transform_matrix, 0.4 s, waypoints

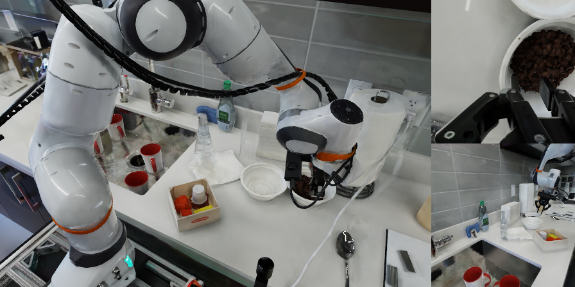R 457 -405 85, 24 7 -97, 93 28 25, 29. Camera -196 -444 733, 67 39 -63, 50 -86 0
matrix: -0.290 0.926 0.241 0.457 0.957 0.282 0.067 -0.405 -0.006 0.250 -0.968 0.085; gripper: 0.029

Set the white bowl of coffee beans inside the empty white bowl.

matrix: -0.169 0.914 0.368 0.426 0.986 0.156 0.065 -0.403 0.002 0.374 -0.928 0.075; gripper: 0.030
